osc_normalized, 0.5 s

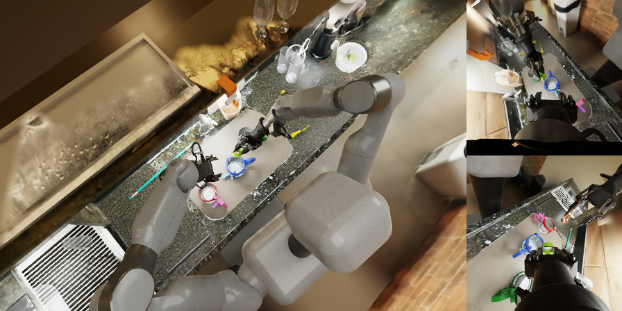R 392 -95 172, 9 69 -72, 63 52 58, 34. L 376 17 244, 4 -49 -87, -89 37 -25, 57. Camera 132 133 1272, 23 -18 -96, -62 -79 0

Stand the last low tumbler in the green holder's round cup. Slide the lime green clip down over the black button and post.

[0.032, -0.137, -0.013, -0.025, 0.257, -0.312, 1.00, 0.000, 0.000, 0.000, 0.000, 0.000, 0.000, -0.29]
